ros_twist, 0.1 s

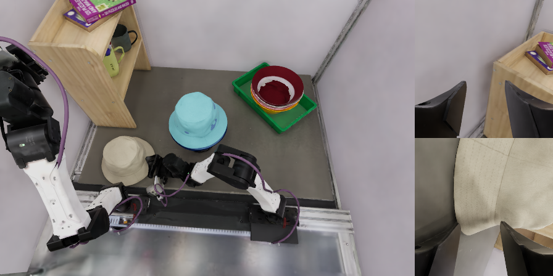R 183 223 33, 13 89 -43, 8 42 90, 51. L 216 451 570, 73 66 19, 66 -75 9, 50. Camera -164 -47 958, 47 3 -88, 7 -100 0

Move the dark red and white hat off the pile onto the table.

right_twist: {linear: {x: -0.008, y: -0.036, z: -0.007}, angular: {x: -0.04, y: 0.00, z: -0.02}}
right_gripper: {position: 0.052}
left_twist: {linear: {x: 0.000, y: 0.000, z: 0.000}, angular: {x: 0.00, y: 0.00, z: 0.00}}
left_gripper: {position: 0.050}
